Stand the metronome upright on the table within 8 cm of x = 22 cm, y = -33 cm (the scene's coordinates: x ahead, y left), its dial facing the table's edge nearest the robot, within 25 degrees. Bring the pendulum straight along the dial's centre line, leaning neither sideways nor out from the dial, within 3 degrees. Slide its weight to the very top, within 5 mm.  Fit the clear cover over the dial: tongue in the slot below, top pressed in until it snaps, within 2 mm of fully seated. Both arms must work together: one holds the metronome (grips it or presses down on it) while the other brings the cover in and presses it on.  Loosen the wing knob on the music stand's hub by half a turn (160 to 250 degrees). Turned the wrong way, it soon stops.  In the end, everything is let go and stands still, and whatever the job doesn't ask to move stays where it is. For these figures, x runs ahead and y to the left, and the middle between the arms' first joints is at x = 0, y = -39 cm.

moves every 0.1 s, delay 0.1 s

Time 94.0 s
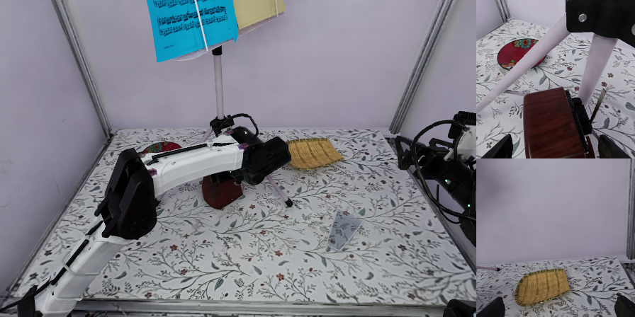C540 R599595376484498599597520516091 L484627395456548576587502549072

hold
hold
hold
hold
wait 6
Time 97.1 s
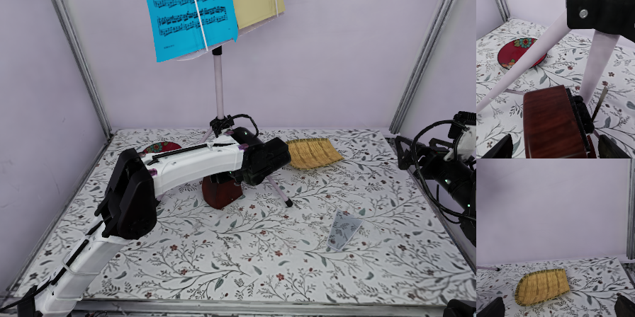C540 R599595376484498599597520516091 L484627395456548576587503549072

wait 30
L500499500500500500495
L500499500500500500495
L500499500500500500492
L500499500500500500492
L500499500500500500492
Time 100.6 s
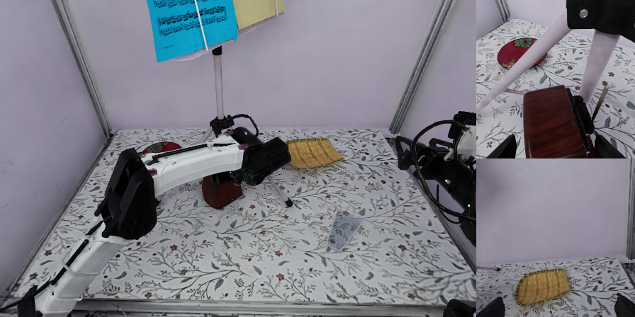C540 R599595376484498599597520516091 L484627395456548576587503549063

L500499500500500500492
L500499501500500500492
L500499501500500500492
L500499501500500499492
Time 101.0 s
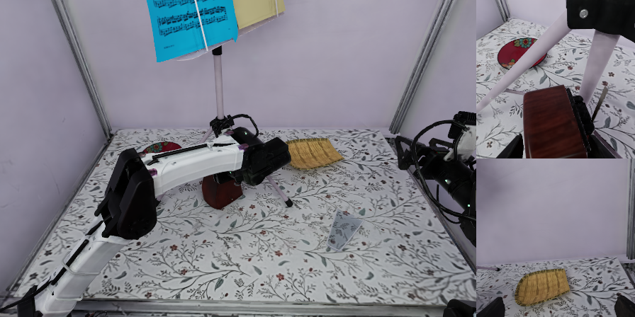C540 R599595376484498599597520516091 L484627395456548576587503549052

L501499500500500499492
L501499500500500499492
L501499500500500500495
L501499500500500499495
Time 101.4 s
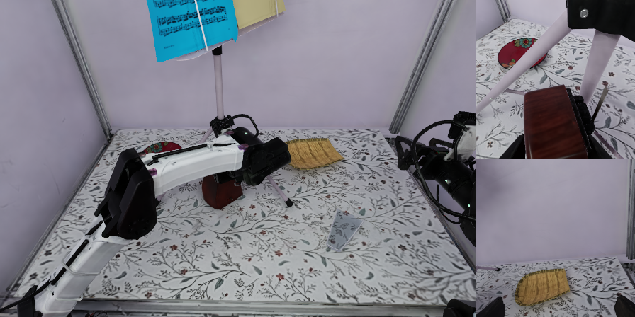C540 R599595376484498599597520516091 L484627395455548576587503549050

L501491497500502499506
L502482493501504499500
L503475484501508500500
L503468477501511500500
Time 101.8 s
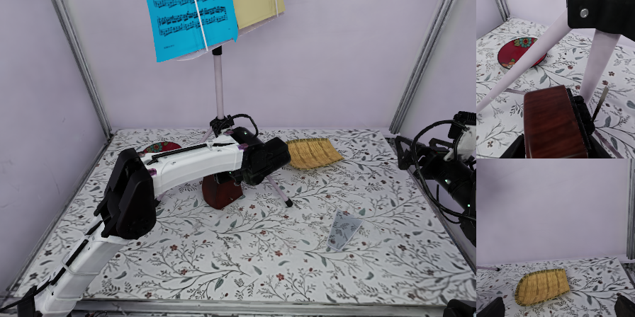C540 R599595376484498599597520516091 L484627394456549576588503548050

L503469480502509500500
L505472489503507498506
L503487498502503500500
L500503501500502503506
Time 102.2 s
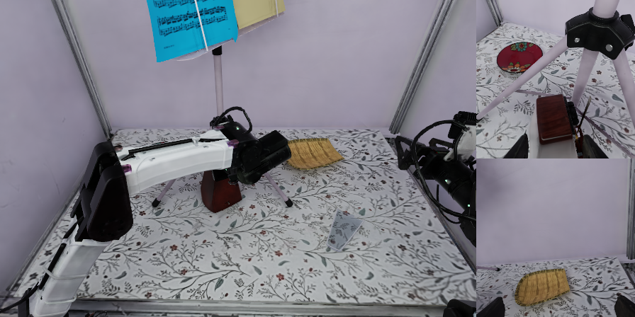C540 R599595376484498599597520516091 L485618388464549580591499541045

L500500500500500500500
L500500500500500500506
hold
L500499500500500500506
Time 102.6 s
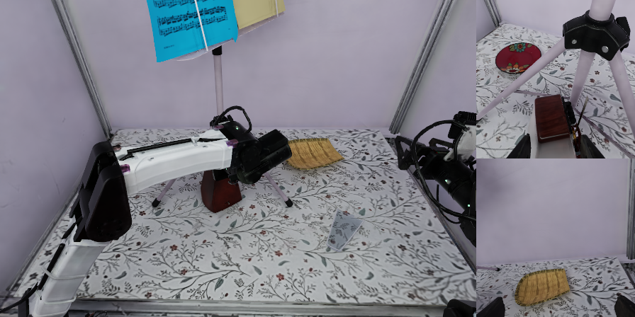C540 R599595376484498599597520516091 L486618388465549580591499541041

hold
L500499500500500500506
hold
L500499500500500500506
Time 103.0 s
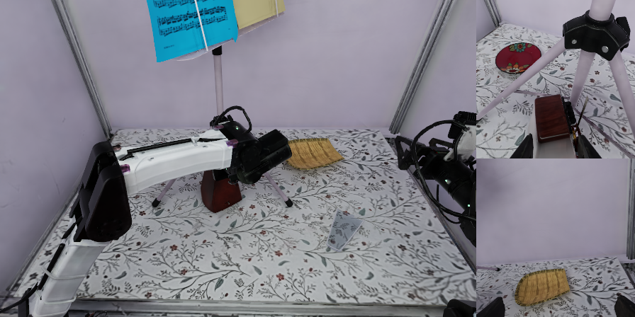C540 R599595376484498599597520516091 L486617388465549580591499541037

hold
L500500500500500500506
hold
L500500500500500500506
